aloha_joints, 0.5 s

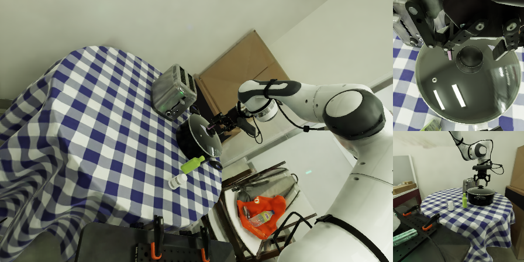R joints -9 38 -9 -95 7 133 -27, 653 -204 151, -1 0 -100, 12 -99 0, 79. Camera 1 491 553, 64 -62 -45, -14 -67 73
[-0.162, 0.668, -0.165, -1.655, 0.114, 2.313, -0.477, 0.90]

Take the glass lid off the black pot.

[-0.161, 0.650, -0.159, -1.688, 0.114, 2.341, -0.475, 0.90]
